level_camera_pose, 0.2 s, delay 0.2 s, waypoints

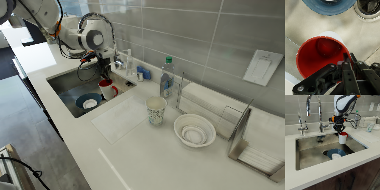R -239 466 754, 1 100 -7, 11 7 99, 6. Camera 497, -3 62 79, 100 4 0
R440616439501600493511507599006

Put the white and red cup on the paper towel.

R443593420498600493528507596000
